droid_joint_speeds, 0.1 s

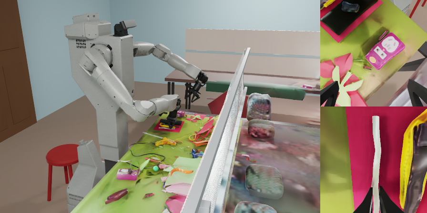R joints -51 -11 88 86 32 18 84, 384 165 24, -16 -1 -99, -9 100 1, 9. L joints 64 76 -91 -79 26 -45 89, 431 497 139, -41 -46 -79, -75 66 0, 89. Camera 972 -1648 881, -33 88 -34, 94 35 0

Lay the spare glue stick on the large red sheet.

[-0.04, -0.04, 0.05, 0.02, -0.03, -0.02, -0.07, 1.00, 0.00, 0.00, 0.00, 0.00, 0.00, 0.00, 0.00, 0.00]
